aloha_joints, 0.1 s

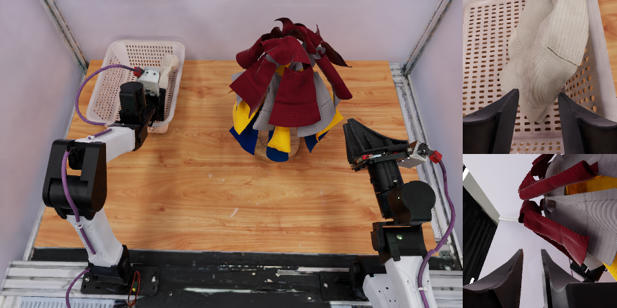R joints 2 28 24 19 -11 98, 259 -233 349, 94 21 25, 23 15 -96, 19. L joints -5 105 59 21 -2 8, 508 273 100, 90 -4 -43, -11 -99 -13, 43. Camera -161 -6 962, 50 3 -87, 3 -100 -2
[-0.092, 1.841, 1.032, 0.371, -0.036, 0.138, 0.50, 0.031, 0.481, 0.421, 0.327, -0.184, 1.706, 0.22]

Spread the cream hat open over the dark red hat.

[-0.087, 1.824, 1.036, 0.333, -0.013, 0.147, 0.51, 0.031, 0.481, 0.420, 0.327, -0.184, 1.706, 0.23]
